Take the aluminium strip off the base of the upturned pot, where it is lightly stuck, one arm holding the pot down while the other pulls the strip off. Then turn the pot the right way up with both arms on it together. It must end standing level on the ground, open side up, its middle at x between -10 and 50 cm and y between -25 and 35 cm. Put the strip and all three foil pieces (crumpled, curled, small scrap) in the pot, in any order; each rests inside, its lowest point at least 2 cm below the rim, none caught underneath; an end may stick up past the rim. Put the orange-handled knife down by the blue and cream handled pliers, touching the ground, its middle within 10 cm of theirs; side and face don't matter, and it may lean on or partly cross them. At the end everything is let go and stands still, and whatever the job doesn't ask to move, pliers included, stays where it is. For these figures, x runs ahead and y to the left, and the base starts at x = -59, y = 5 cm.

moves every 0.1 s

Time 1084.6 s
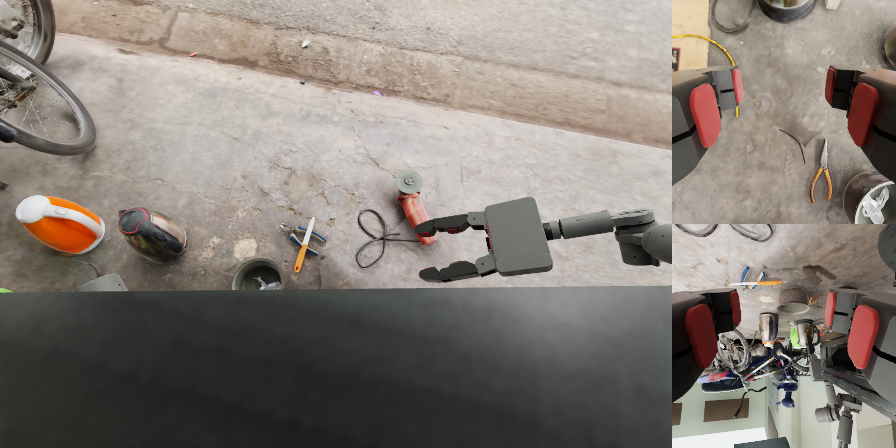C566 R564710320415553500499499400106e647602272 L373725262454588505515502599106e366624223 E500565

L490500489500493502500
L490500489500493502500e507501485
L493500492500495501500e508501485
L494501492500495501500
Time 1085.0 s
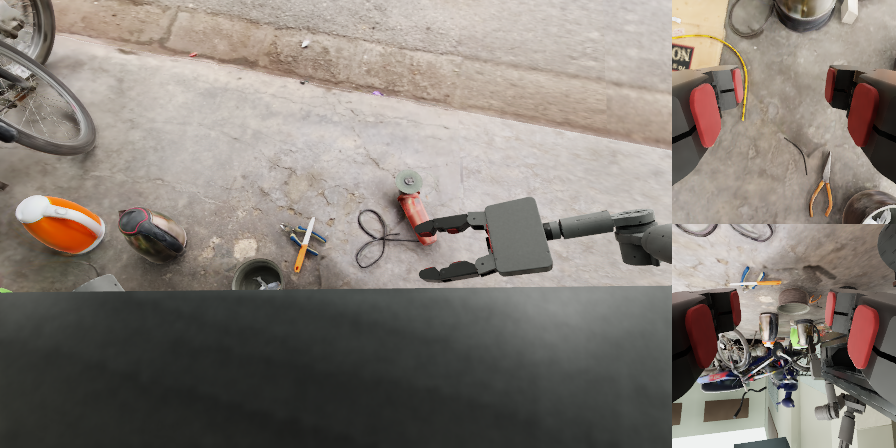C566 R564710320415553500499499400106e647602272 L370725258451587501506502600106e369624219 E500565

L492501490500494502500
L491500490500494502500
L490500489500494502500
L490501489500494502500e508500487
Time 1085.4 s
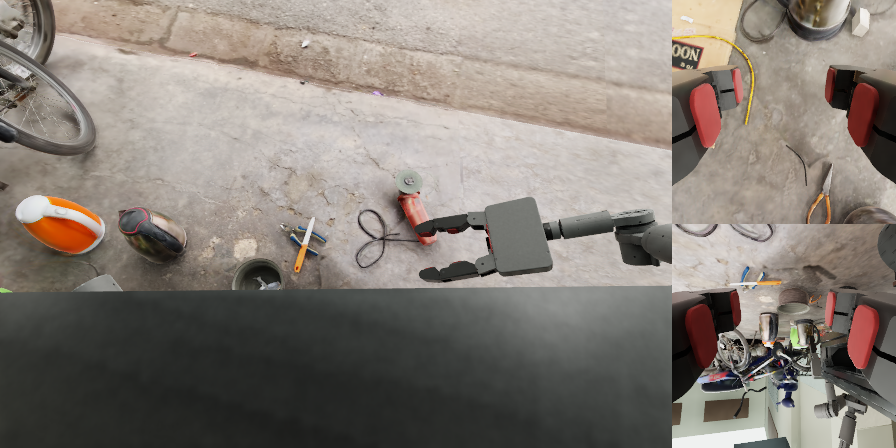C566 R564710320415553500499499400106e647602272 L366725254449586497497502600106e370624217 E500565

L491501490500494502500e509501486
L492501490500494502500
L492501490500494502500
L491502489499495502500
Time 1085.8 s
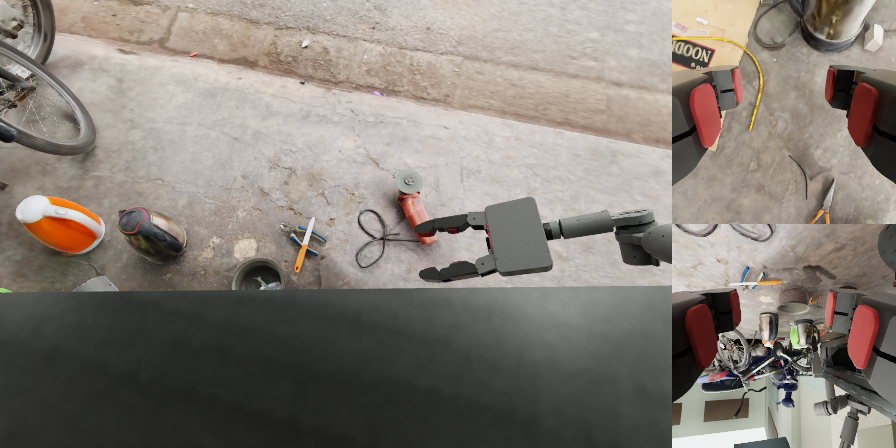C566 R564710320415553500499499400106e647602272 L362726250447584492489502599106e372624213 E500565

L490502489499495502500
L491501489500494503500e510501490
L491501489500494503500e512501488
L495501493500496501500
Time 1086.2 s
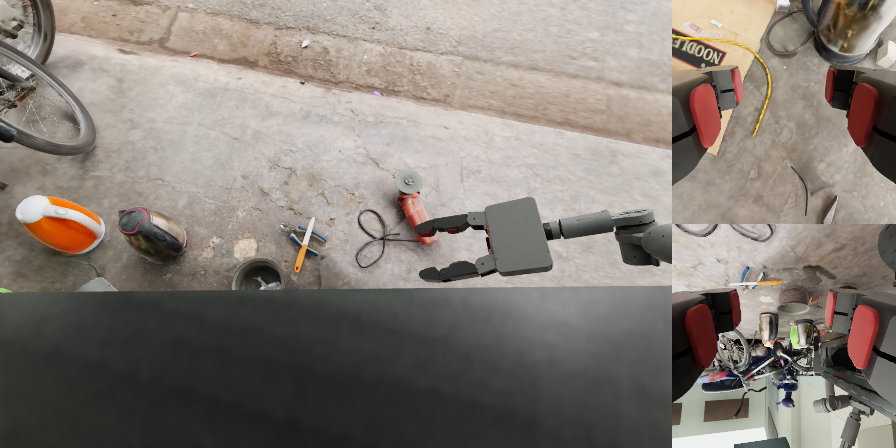C566 R564710320415553500499499400106e647602272 L359727245445583487480502598106e375625210 E500565

L494502493499496501500
L492503491499495502500
L491503489499495503500
L492503489499495503500e512502493
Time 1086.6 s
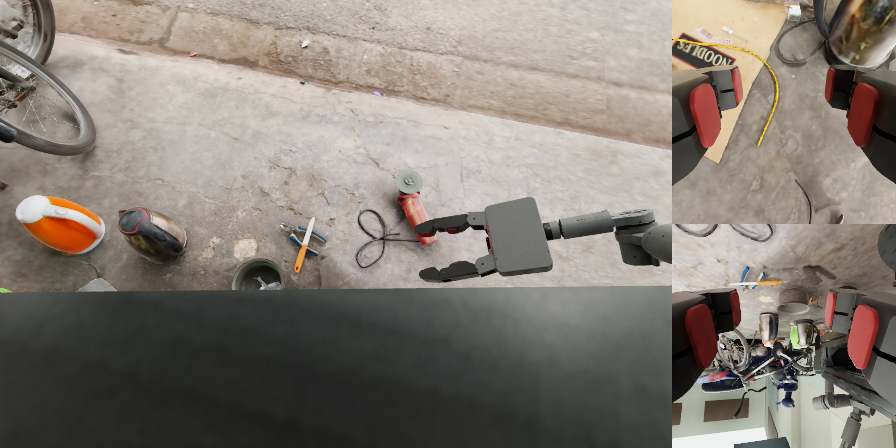C566 R564710320415553500499499400106e647602272 L355728241443580482474503597106e377625209 E500565

L491502490499495503500e513502492
L491503490500494503500
L494502492500496502500
L495502493499497502500
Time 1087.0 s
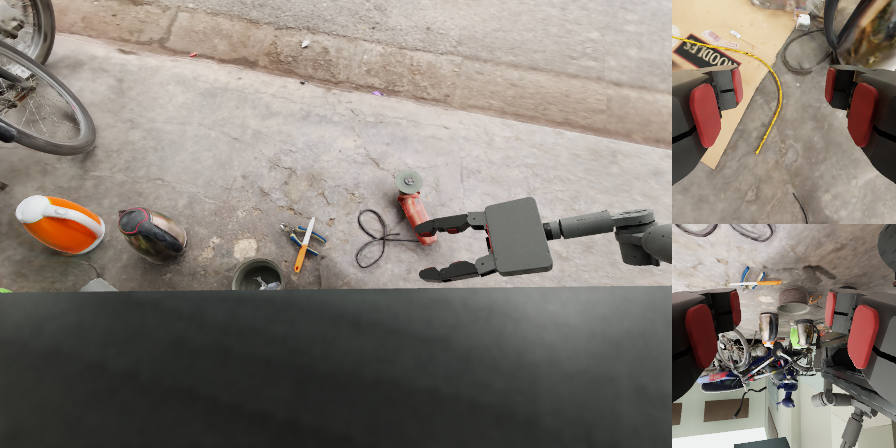C566 R564710320415553500499499400106e647602272 L352729237442578478468503595106e381626208 E500565

L492503491499496502500
L491504489499495503500
L491504490499495503500e513502498
L492503490499495503500e515502498
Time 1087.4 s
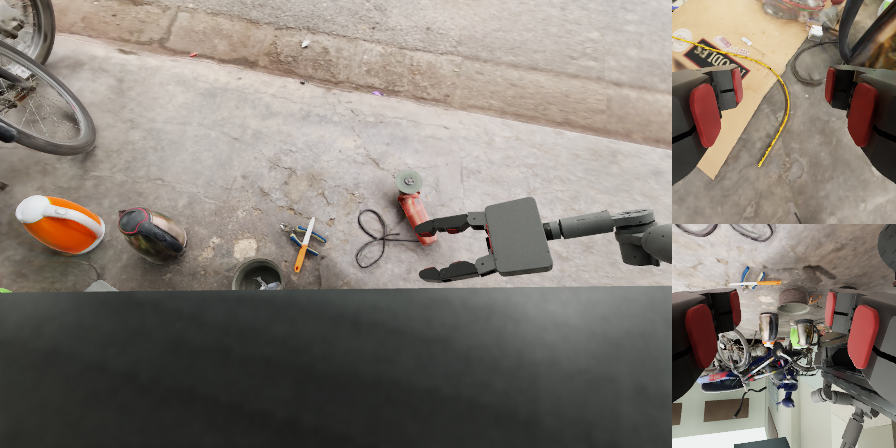C566 R564710320415553500499499400106e647602272 L348731232440575472461503592106e383626208 E500565

L492503490499495503500
L494503492499496502500
L493503492499496502500
L492504490498496503500
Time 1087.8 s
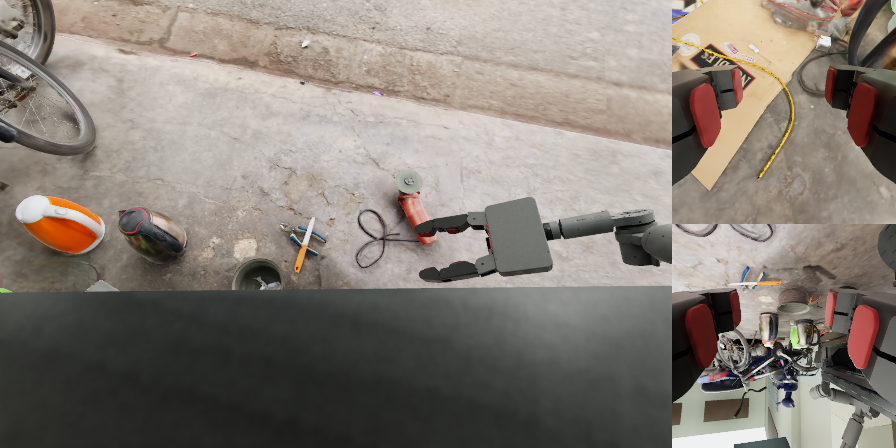C566 R564710320415553500499499400106e647602272 L345732228439572467456504590106e386627208 E500565

L492504490498496503500e512503502
L492504491499496503500e513502501
L492504490499495503500
L492505490498495502500
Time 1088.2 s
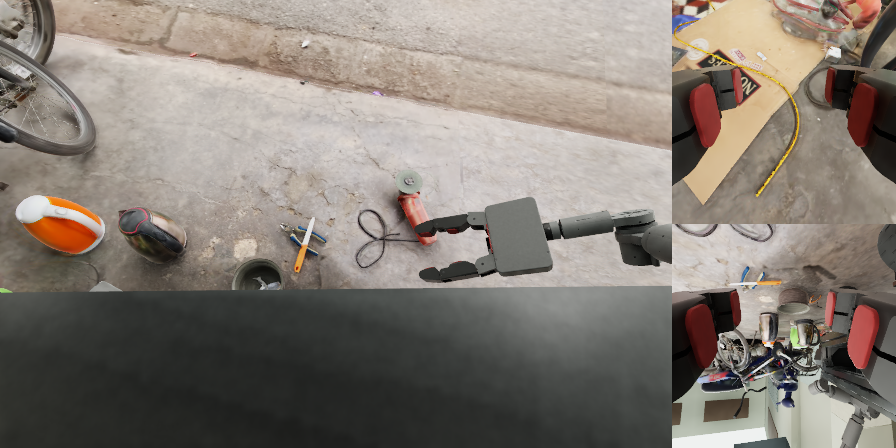C566 R564710320415553500499499400106e647602272 L342734223439569461450504586106e389628210 E500565

L492505490498496502500
L495502495499498502500
L495502494499498502500
L493504491499497502500e508501503
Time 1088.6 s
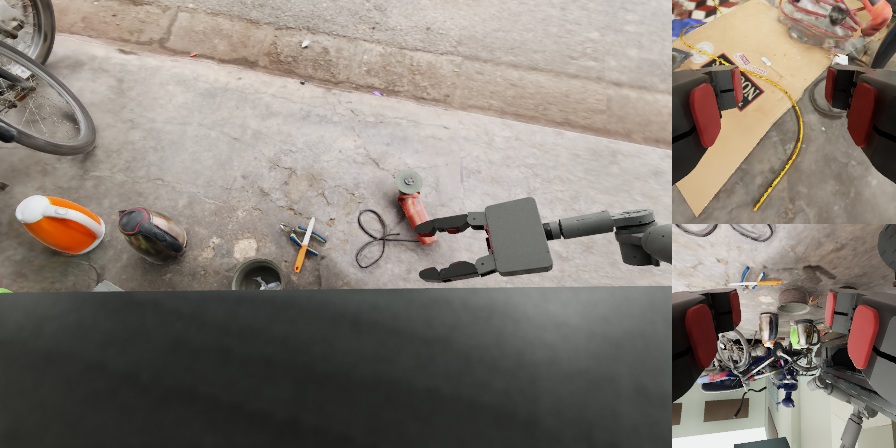C566 R564710320415553500499499400106e647602272 L339736220439566457446504584106e390628212 E500565

L491505490499496502500e508502505
L492505491498496503500
L492504491498496503500
L492505491499497502500
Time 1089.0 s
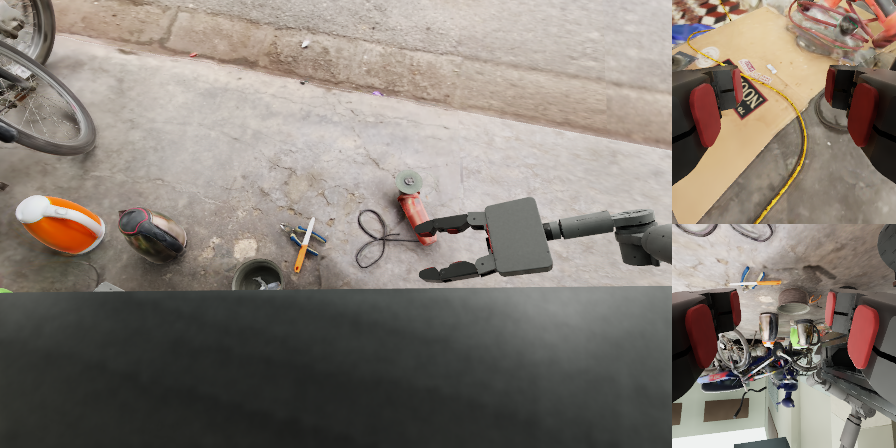C566 R564710320415553500499499400106e647602272 L336738216439563452441504581106e392629215 E500565

L491505490499497502500
L494504492498497502500
L494504493498497502500
L492504492499497502500
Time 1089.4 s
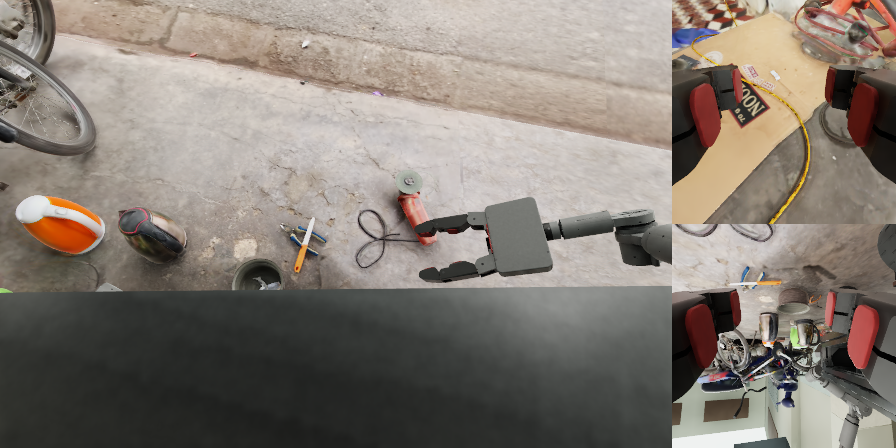C566 R564710320415553500499499400106e647602272 L333740212439560448438505578106e392630219 E500565

L491504491499498502500
L492505490498498502500
L492505491498497502500
L492505491499497502500
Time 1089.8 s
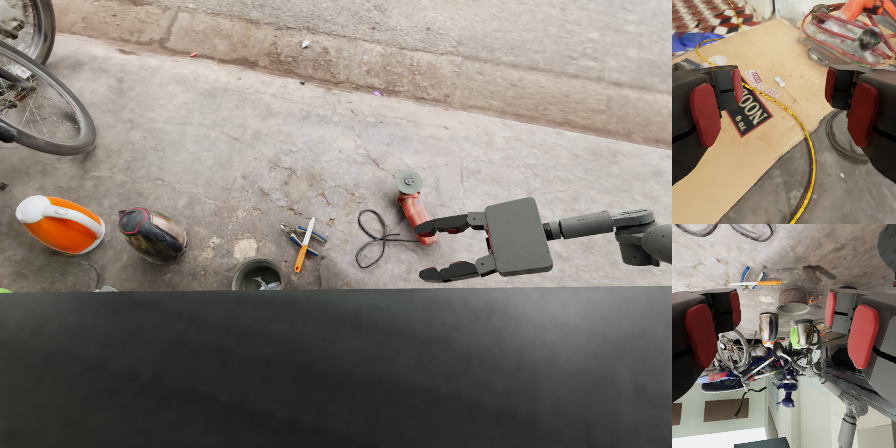C566 R564710320415553500499499400106e647602272 L330742208439557445435505576106e391630223 E500565

L491505491499498502500e502501511
L493504492498498502500
L493504493
L493504492499498502500
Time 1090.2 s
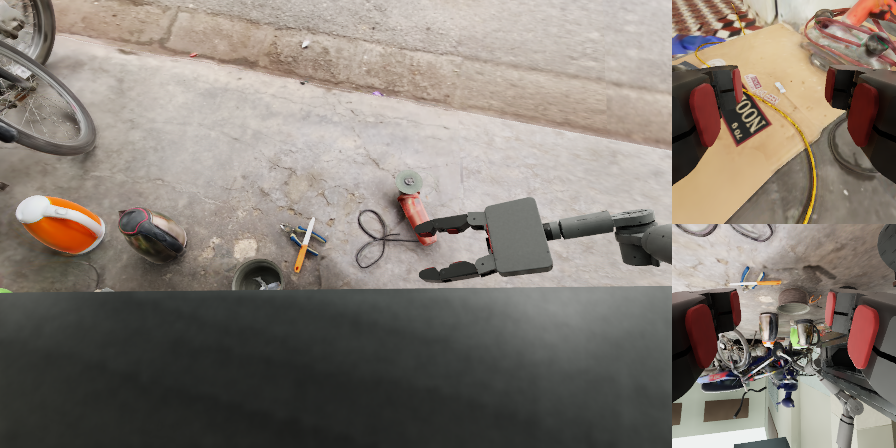C566 R564710320415553500499499400106e647602272 L326744204439554441433505574106e391630228 E500565

L491504490498498502500
L491504492498498502500
L491505493499498502500
L492505491499498502500
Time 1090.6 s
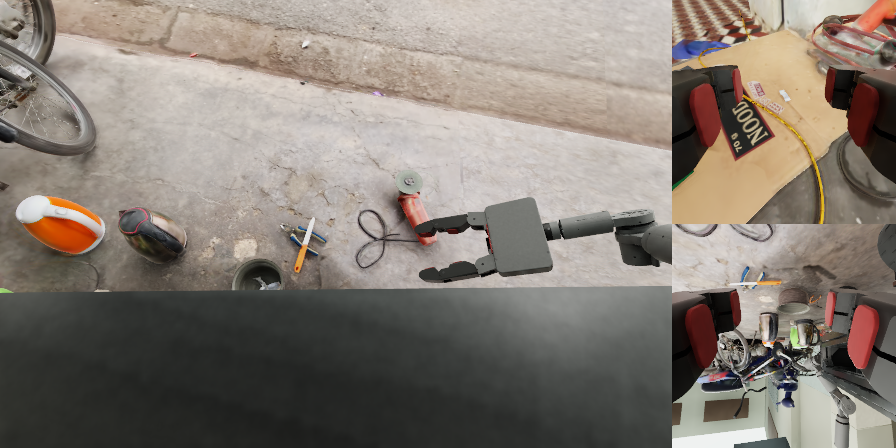C566 R564710320415553500499499400106e647602272 L323745199440551438431505572106e390630235 E500565

L491504491498498502500
L494503495
L494504499500498501500
L492505493499498502500
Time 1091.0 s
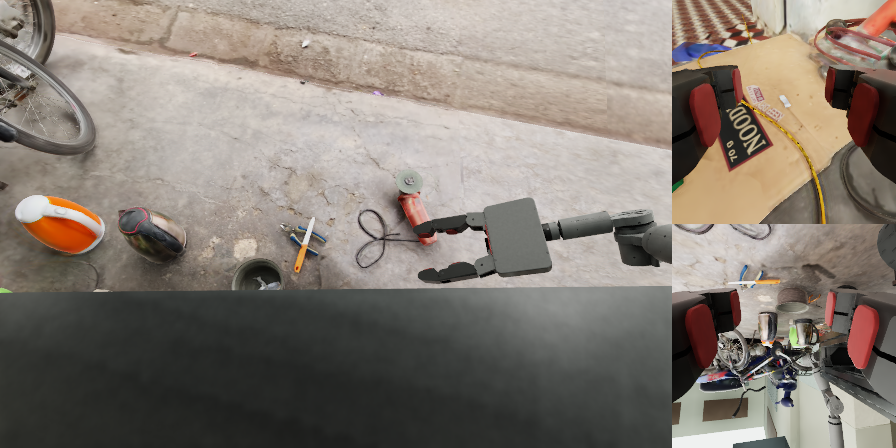C566 R562709319415553499500499400106e648602272 L320746196440548436429505570106e388628248 E500565

L491506490498498502500
R502501501 L492505490498498502500
R499498500 L492505489498498502500
R499496500 L491506489
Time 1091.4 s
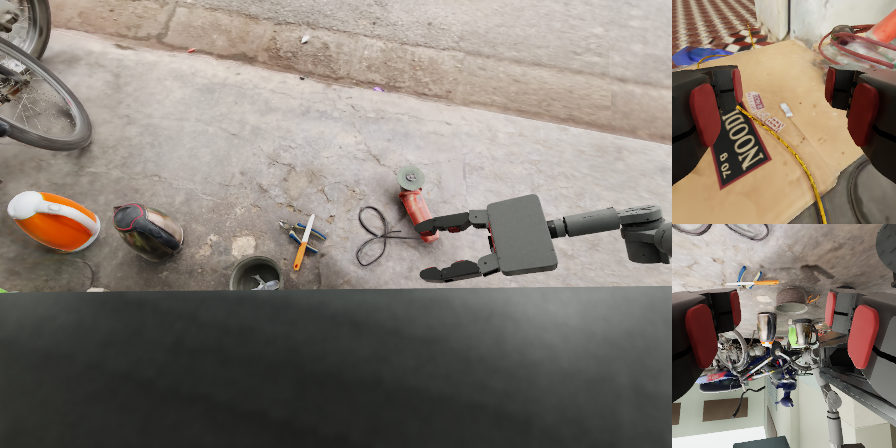C566 R559704319415553499501499400106e650596272 L313742191441545433426505568106e382627248 E500565

R500495500 L491506490498499501500
R499493500 L495503494e497512499
R500495500 L495505493498499502500
R499494500 L492505491498498502500
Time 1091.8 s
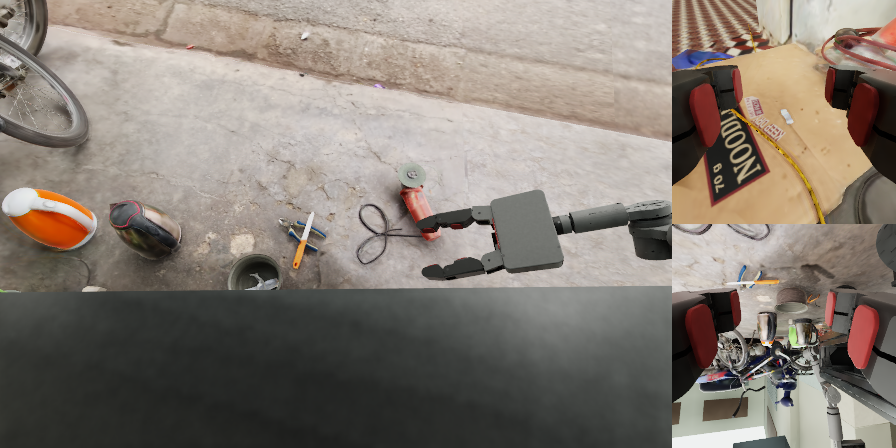C565 R558701323415553499501499400106e653594275 L310740192441542431425504566106e380628251 E500565

R500496501 L491507490
R500496500 L491506490498499501500
R499494499 L492506489498499502500
R500495500 L492507490498499502500
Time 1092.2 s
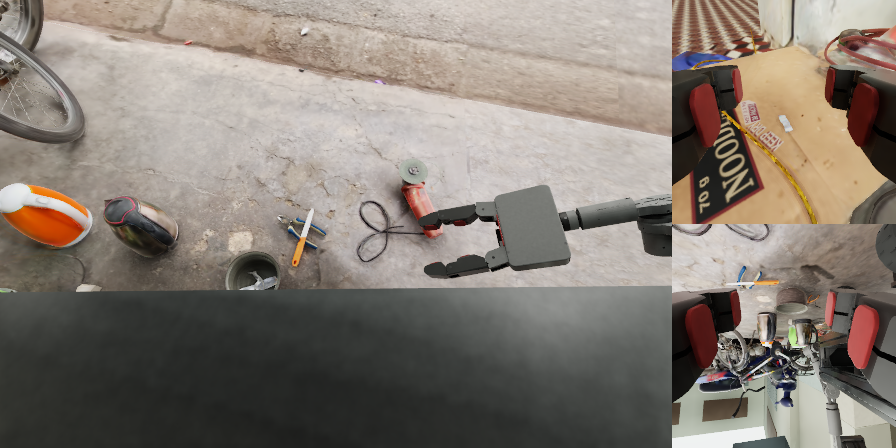C567 R562696319415553499501499400106e660591270 L310738184442539429424504565106e381629246 E500565

R500495501 L493505491498499502500
R500495500 L495504493
R499494499 L495504494
R499493500 L495503493499499501500
